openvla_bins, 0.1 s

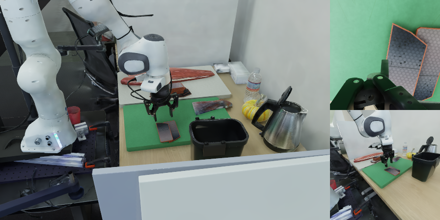R -7 29 1105, 9 80 59, 94 -25 21, 66. Camera 741, 0 -82 -57

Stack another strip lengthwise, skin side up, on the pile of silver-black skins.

128 129 127 129 131 130 192
